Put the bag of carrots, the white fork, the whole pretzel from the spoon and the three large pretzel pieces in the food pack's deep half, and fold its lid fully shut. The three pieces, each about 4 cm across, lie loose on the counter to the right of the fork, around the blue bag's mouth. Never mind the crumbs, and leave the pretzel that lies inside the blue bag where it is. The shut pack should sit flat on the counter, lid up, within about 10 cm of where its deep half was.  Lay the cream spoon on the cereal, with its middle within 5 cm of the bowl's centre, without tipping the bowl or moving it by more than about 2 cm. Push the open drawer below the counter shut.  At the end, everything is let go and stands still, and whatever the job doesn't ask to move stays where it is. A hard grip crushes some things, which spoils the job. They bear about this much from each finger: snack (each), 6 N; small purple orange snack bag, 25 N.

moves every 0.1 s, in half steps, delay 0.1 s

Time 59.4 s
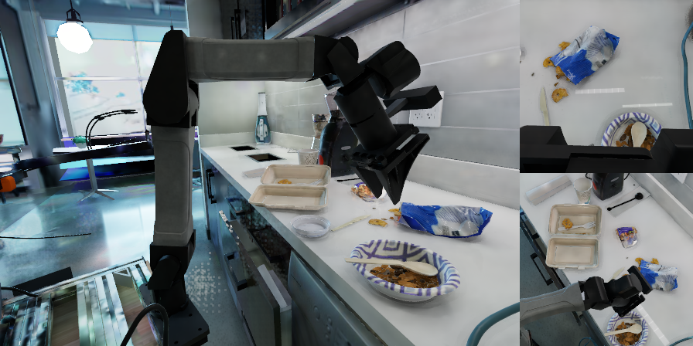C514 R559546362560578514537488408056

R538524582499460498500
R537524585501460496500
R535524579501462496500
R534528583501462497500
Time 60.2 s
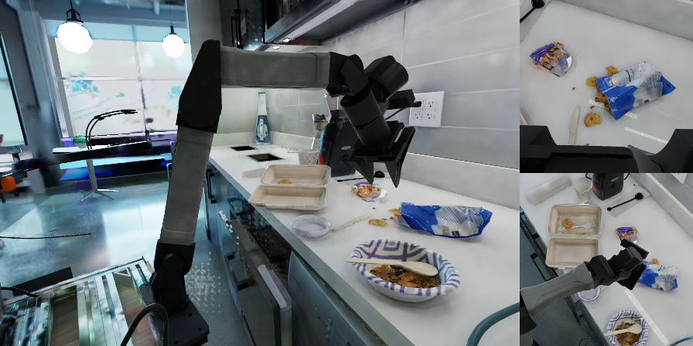C514 R570546388558573535566484426053

R518586553497482516500
R511578539497486516500
R507568527497490516500
R504558520496492514500
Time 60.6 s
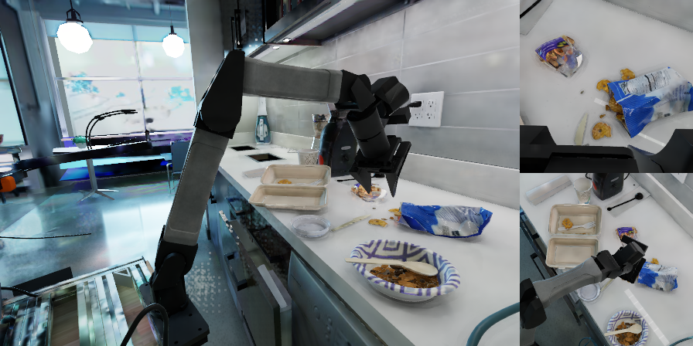C514 R572555394552577537570486430053

R504556518498494513500
R499560515496494514500
R496560514496494514500
R496558512496494514500
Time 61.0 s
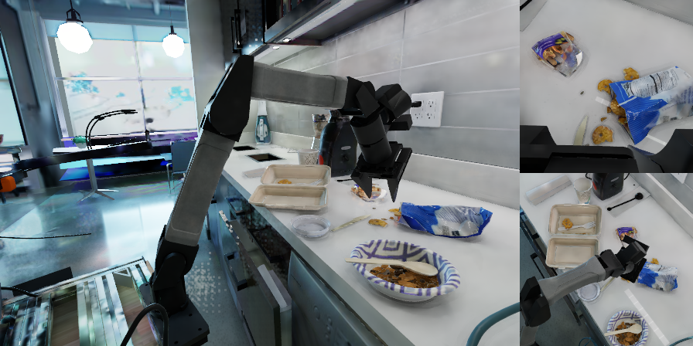C514 R573559395550578537571487431053

R496556512496494514500
R496556512496494514500
R496556512496494514500
R495548510498494511500
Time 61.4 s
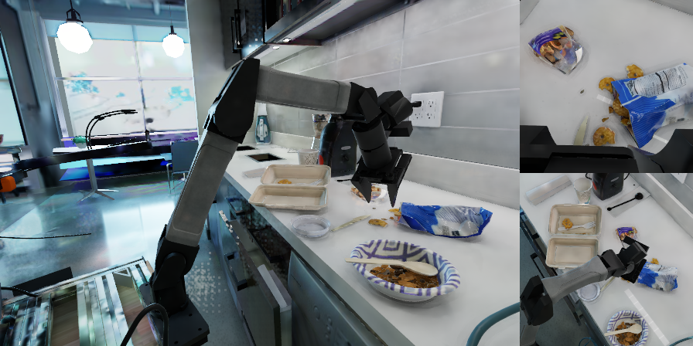C514 R573562396548580537572489431053

R494542508498494511500
R494536508499494509500
R494536508499494509500
R494538508499494509500
R494538508499494509500
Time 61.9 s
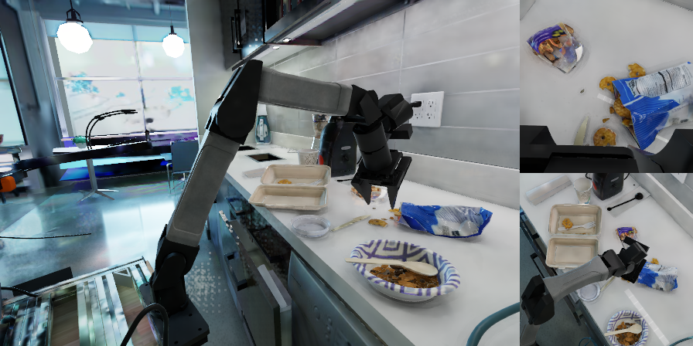C514 R573563396547580537572489432053

R494534506499496509500
R494526506498498507500
R494512502
R496504501
